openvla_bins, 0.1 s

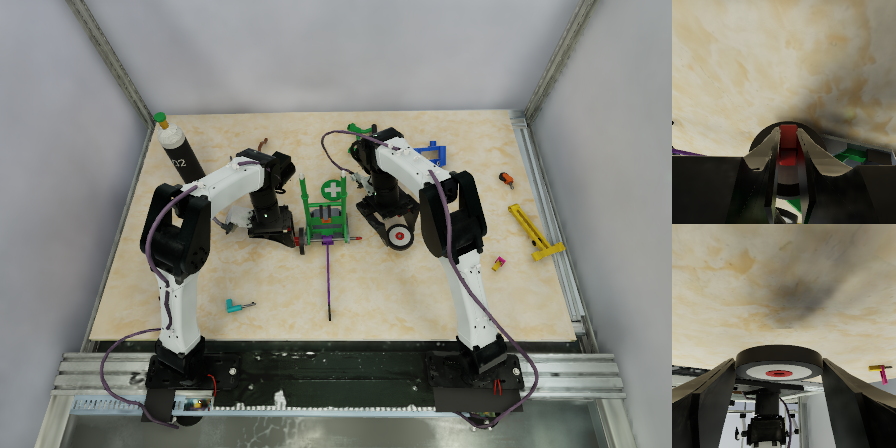R 151 22 1008, 17 67 72, 87 -45 21, 70. L -117 45 1023, 6 69 72, -4 -72 69, 14. Camera 946, -4 -49 -87

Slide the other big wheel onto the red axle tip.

128 128 128 128 128 128 164 128 128 128 128 128 128 0
